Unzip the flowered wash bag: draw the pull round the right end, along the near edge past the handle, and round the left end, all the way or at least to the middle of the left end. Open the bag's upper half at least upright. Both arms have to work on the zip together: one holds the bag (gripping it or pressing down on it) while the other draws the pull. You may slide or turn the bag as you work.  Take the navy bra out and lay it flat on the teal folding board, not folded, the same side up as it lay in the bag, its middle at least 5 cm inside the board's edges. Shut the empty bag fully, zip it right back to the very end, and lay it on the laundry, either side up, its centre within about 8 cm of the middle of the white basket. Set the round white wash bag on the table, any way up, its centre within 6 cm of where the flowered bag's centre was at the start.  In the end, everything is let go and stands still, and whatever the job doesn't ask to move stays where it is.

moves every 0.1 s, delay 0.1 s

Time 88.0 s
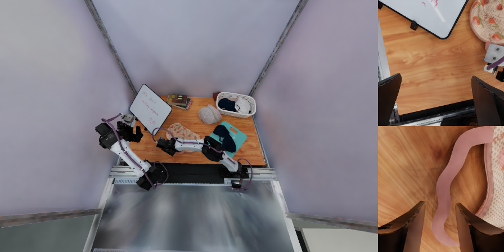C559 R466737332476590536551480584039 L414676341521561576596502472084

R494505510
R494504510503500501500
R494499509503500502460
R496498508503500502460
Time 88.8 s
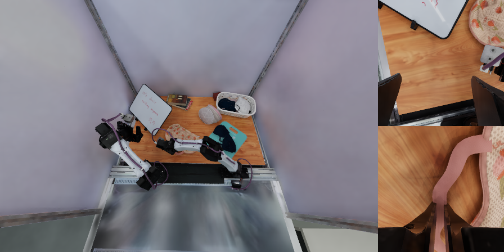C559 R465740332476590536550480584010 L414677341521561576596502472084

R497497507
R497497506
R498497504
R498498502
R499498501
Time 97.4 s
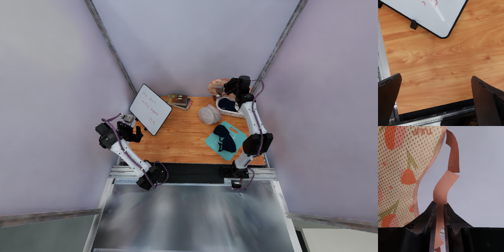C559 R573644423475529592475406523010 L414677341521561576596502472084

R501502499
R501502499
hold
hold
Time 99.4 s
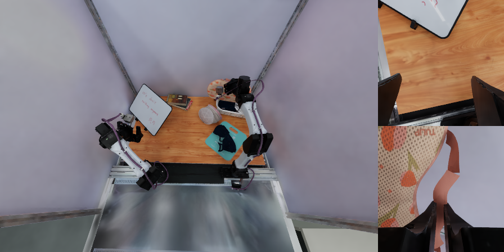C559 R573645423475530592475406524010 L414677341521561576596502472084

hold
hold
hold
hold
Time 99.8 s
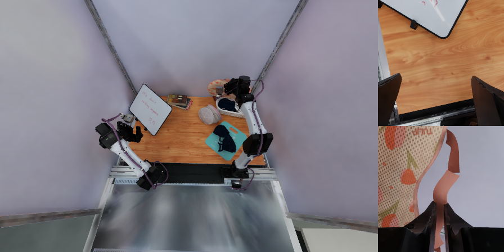C559 R573645423475530592475406524010 L414677341521561576596502472084

hold
hold
hold
hold
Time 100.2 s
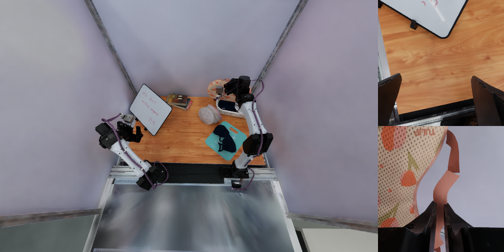C559 R573645423475530592475406524010 L414677341521561576596502472084

hold
hold
hold
hold
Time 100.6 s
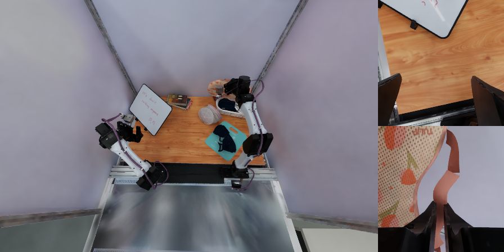C559 R573645423475530592475406524010 L414677341521561576596502472084

hold
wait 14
R509500510501500500491
R519500521
R529500531502500500491
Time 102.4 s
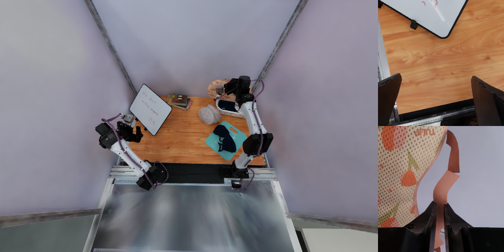C559 R575645423476530592475406524010 L414677341521561576596502472084

R531501539503499499491
R528503540503497499491
R515500529503496499491
R514497529504495500491
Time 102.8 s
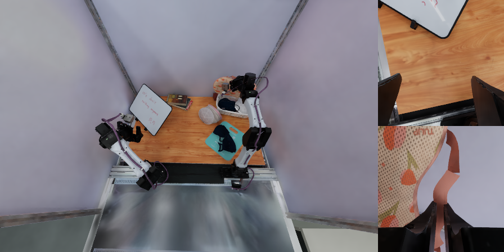C559 R587647434479530593476406525010 L414677341521561576596502472084

R516495528504495500491
R522495534505495500491
R519500528503497499491
R520509527501497499491
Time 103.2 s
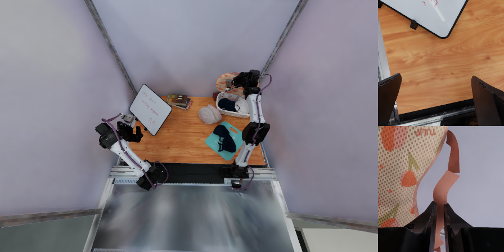C559 R594646442478525594475405520010 L414677341521561576596502472084

R519511527501496499491
R522510531502495500491
R519511524500497500491
R518524520499497500491
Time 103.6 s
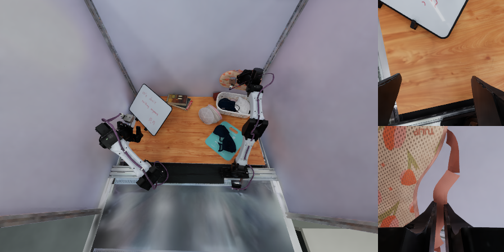C559 R603647451477522595474405516010 L414677341521561576596502472084

R514533516498497500491
R514538518499496500491
R511533516500496500491
R508544514499497500491
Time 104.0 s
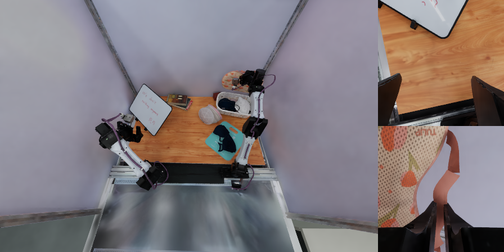C559 R609652455477522595474405515010 L414677341521561576596502472084

R504551510499497500491
R499547508500497500491
R496537499502497500491
R494522492506498499491
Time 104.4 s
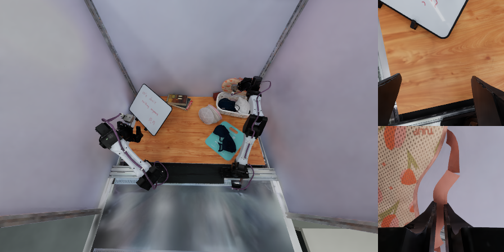C559 R612672457477527593476405522010 L414677341521561576596502472084

R494508490507498498491
R491495479507499499491
R488485470506500499491
R489485472504501499491
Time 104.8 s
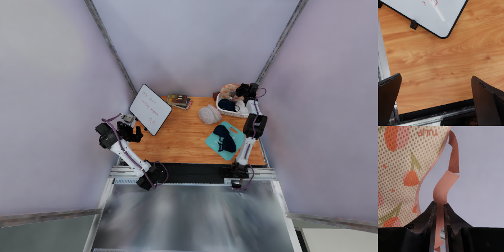C559 R611684454476527593475406521010 L414677341521561576596502472084

R488487469501502500491
R488492468499503501491
R489498471498503501491
R488497468496503503491
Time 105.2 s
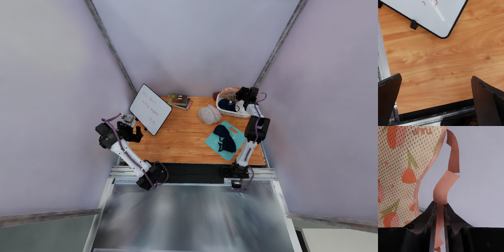C559 R609684444478529593475406523010 L414677341521561576596502472084

R486496466495504504491
R485499471495503504491
R483503468492504505491
R483509466489504506491
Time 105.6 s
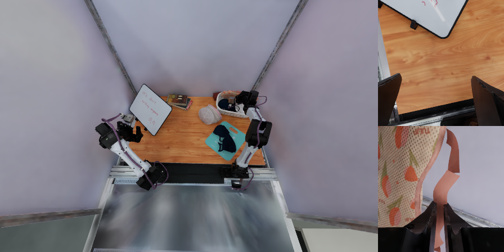C559 R608684434481532593477407528010 L414677341521561576596502472084

R485515469488504506491
R485523466485504507491
R485527465484504508491
R487528470485504507491
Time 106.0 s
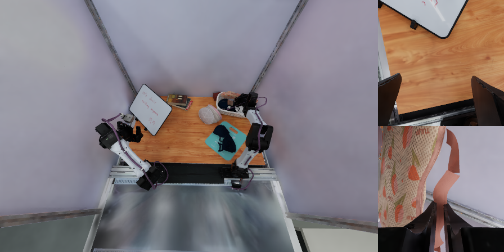C559 R605685426483538591481408535010 L414677341521561576596502472084

R486532467483504508491
R486534465481505509491
R486533469483504509491
R486537466481504510491
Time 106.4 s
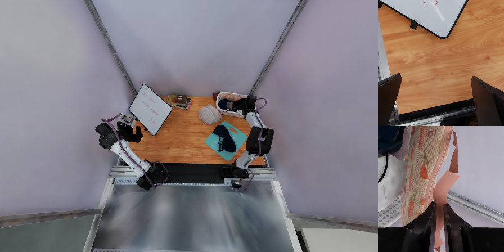C559 R603690418485547587487412545010 L414677341521561576596502472084

R485541464479504511491
R486539468481503510491
R485542467480503511491
R485541468480503511491
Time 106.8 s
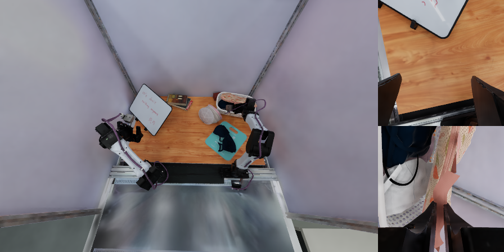C559 R601696411485555582494417555010 L414677341521561576596502472084

R485542468480503511491
R486534473483502509491
R486532475484501509491
R487529477485501509491
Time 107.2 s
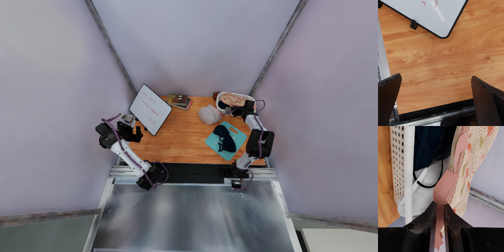C559 R600703407483563576500423564010 L414677341521561576596502472084

R486529477485501509491
R486529477485501509491
R486529478485500509491
R486529478486500508491
